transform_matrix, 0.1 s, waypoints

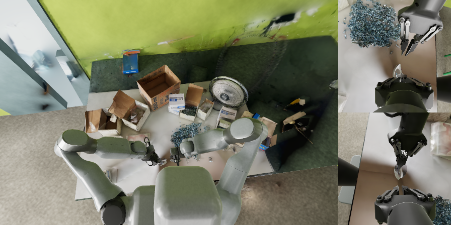R 283 -18 91, -3 30 -95, 97 22 4, 13. L 270 45 72, -5 -48 -88, -93 -29 21, 1. Camera 42 9 1288, 45 -2 -89, -1 -100 1
right matrix: -0.220 0.975 -0.034 0.283 0.927 0.220 0.303 -0.018 0.302 0.035 -0.953 0.091; gripper: 0.013
left matrix: 0.352 -0.935 -0.048 0.270 -0.829 -0.287 -0.480 0.045 0.435 0.209 -0.876 0.072; gripper: 0.001

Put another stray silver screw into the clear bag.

right matrix: -0.400 0.916 -0.043 0.281 0.894 0.400 0.203 -0.062 0.203 0.042 -0.978 0.074; gripper: 0.015
left matrix: 0.351 -0.935 -0.050 0.271 -0.828 -0.285 -0.482 0.045 0.437 0.211 -0.874 0.071; gripper: 0.000
